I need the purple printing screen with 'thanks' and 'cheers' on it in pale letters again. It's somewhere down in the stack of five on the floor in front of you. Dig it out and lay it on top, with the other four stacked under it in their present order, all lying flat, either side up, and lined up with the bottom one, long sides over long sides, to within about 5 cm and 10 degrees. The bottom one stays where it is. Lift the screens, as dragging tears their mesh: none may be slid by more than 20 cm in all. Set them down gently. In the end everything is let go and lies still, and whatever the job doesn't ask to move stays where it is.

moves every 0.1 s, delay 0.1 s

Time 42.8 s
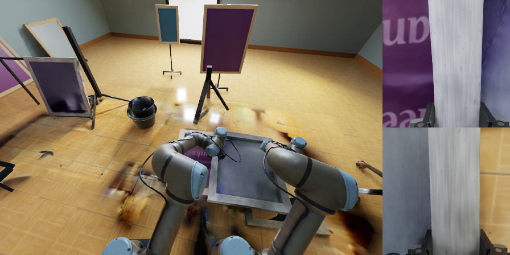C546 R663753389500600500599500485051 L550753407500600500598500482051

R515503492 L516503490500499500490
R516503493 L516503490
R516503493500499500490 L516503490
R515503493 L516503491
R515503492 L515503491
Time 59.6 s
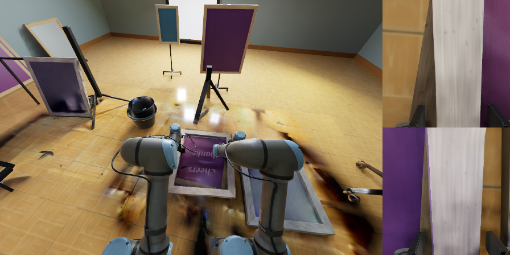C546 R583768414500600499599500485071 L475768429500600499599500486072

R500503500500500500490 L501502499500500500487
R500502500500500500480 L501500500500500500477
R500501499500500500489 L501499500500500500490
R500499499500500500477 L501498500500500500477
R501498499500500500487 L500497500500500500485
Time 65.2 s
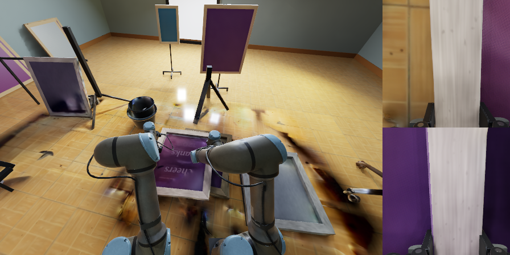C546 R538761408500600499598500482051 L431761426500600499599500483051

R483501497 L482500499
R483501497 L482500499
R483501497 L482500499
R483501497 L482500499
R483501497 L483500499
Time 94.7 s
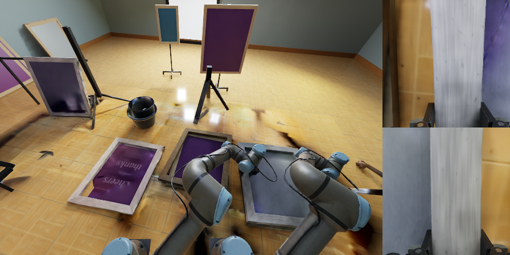C546 R717763370500600500600500492051 L604763381500600499599500489051

R486495505500501500490 L486497507
R485497505 L486498508
R484498505 L484499507
R484498506 L484500507500501500490
R484498506 L484500507
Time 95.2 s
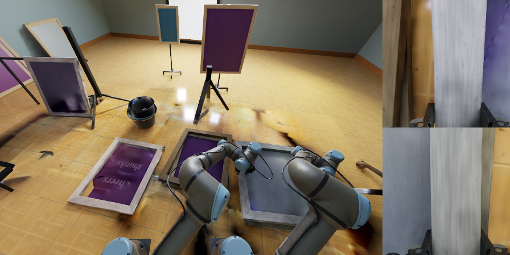C546 R711761372500600500600500491051 L597761384501600499599499489051

R484498506 L484500508
R487498505 L487500506
R486499505 L486500506
R486499505 L486501506
R483499506500501500490 L484501507
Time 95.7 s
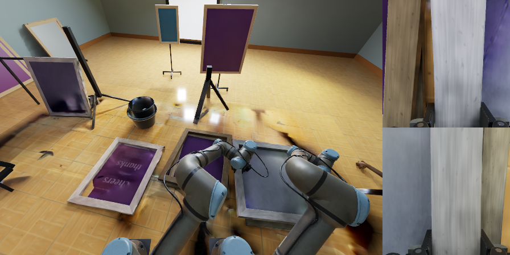C546 R705761374500600500600500491051 L591761387501600499599499488051

R484499506 L485501508
R483500506 L484501507500501501490
R484500506 L484501507
R484499506 L484501507
R486499506 L486502505
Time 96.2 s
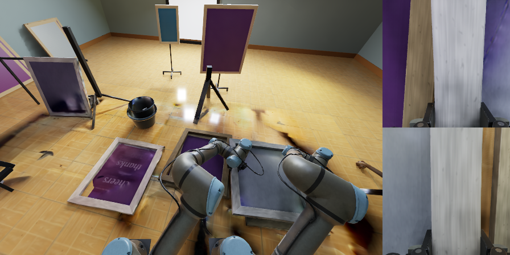C546 R698761376500600500599500490051 L584761390500600499599500487051

R486499506 L486502505
R486499506 L486502506
R484499506 L484501507
R484499506500501500490 L484501507
R483500506 L483502507
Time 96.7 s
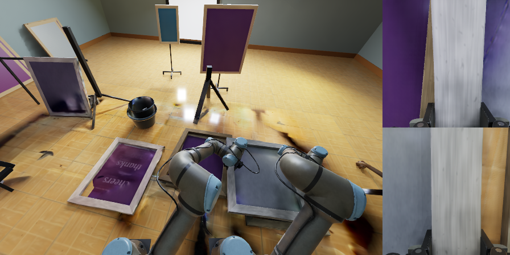C546 R692761378500600500599500490051 L578761393500600499599500487051

R484499506 L484502507500501500490
R484499506 L484502507
R486499505 L486501506
R486499506 L486501505
R486499505 L486501505
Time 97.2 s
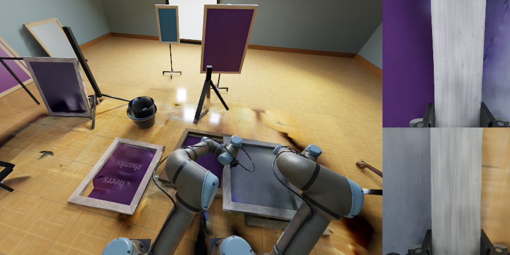C546 R685761381500600500599500489051 L571761396500600500599500486051

R484499506 L484501507
R484500506500501501490 L484502507
R484500506 L484502507
R484500506 L484502507
R484499505 L484501507500501500490
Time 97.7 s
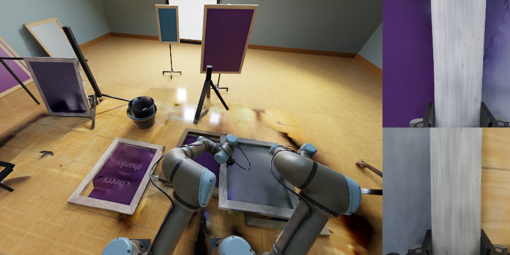C546 R678761383500600500599500488051 L565761399500600500599500486051

R485499505 L485501506
R485499505 L486501506
R485499506 L485502506
R484500506501501500490 L484502507
R484500506 L484502506
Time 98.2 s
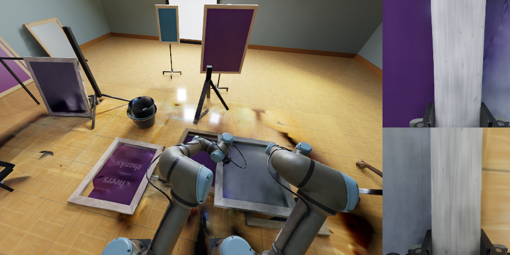C546 R672761385500600500599500488051 L559761402501600500599499485051

R484500506 L484501506
R484499506 L484501506
R484499506 L484501507500501501490
R486499505 L486501506
R486500505 L486502506
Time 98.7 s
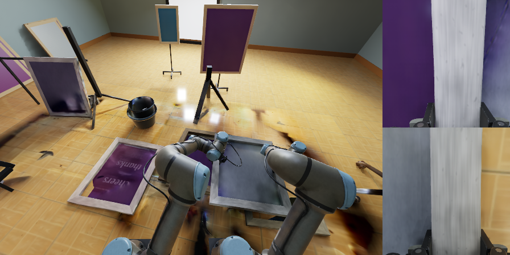C546 R665761388500600501599500487051 L552760405500600500599500485051

R485499506 L485502505
R484499506 L484502506
R484499506500501500490 L484502506
R484500506 L484502506
R483500506 L484502507499501500490
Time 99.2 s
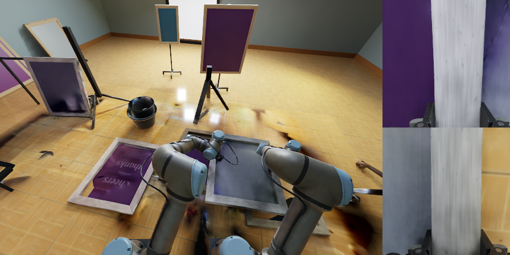C546 R658761390500600501599500486051 L545761407500600500599500484051

R484499506 L484501506
R486499505 L486502505
R486499505 L486501505
R486500505 L486502506
R484500506 L484502506
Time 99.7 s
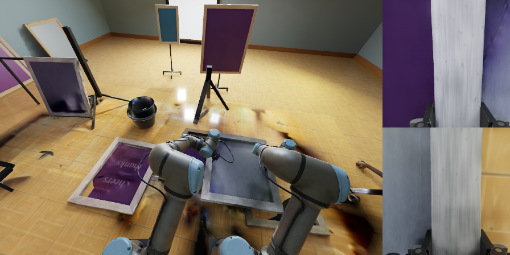C546 R652761392500600501599500486051 L539761410500600499599500483051

R484500506 L484502506
R483499506 L484501507
R484499506500501500490 L484501507
R483500505 L484501507500501500490
R486500504 L486502505
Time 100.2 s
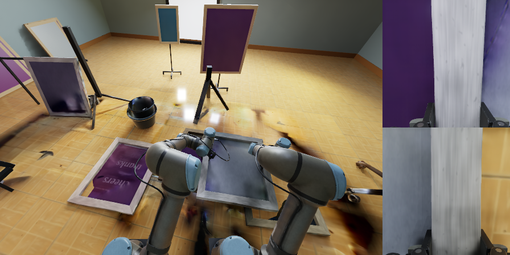C546 R645761395500600501599500485051 L532761414500600499599500483051

R486500505 L486502505
R486499506 L486502505
R484500506 L484502506
R484499506 L484501506
R484500505 L484502506
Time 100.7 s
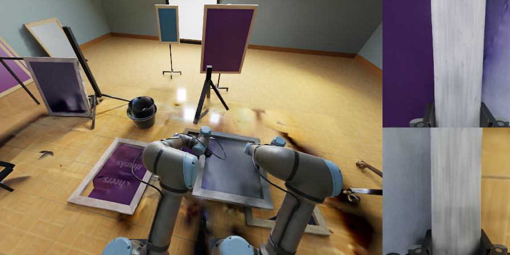C546 R638761397501600501599500485051 L526761416501600500598499482051

R484499506500501501490 L484501507
R484500505 L484502506
R485500505 L486501506500501500490
R486500504 L486502505
R486499505 L486502506
